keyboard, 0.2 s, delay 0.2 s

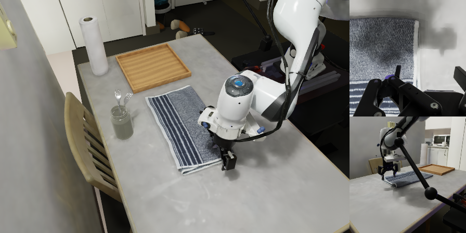R 158 744 458, -1 100 0, 27 0 -96, 88. Camera 803, 0 75 66, 100 0 0

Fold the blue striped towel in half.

-
